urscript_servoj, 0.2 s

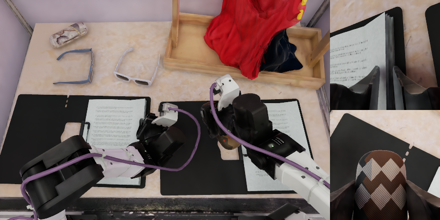R joints 29 67 40 -8 1 0, 303 -142 146, 72 39 -58, 47 -88 0, 61. L joints -56 113 50 17 -59 -8, 328 73 38, 91 18 -37, -4 -85 -52, 18. Camera 3 -17 841, 41 3 -91, 1 -100 -3
servoj([0.5033, 1.1687, 0.6945, -0.1392, 0.0100, -0.0013]) # right
rq_move(77) # right
servoj([-0.9833, 1.9675, 0.8675, 0.2950, -1.0342, -0.1328]) # left
rq_move(202) # left

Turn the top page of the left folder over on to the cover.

rq_move(196) # right
servoj([-0.9841, 1.9546, 0.8653, 0.2965, -1.0318, -0.1314]) # left
rq_move(203) # left
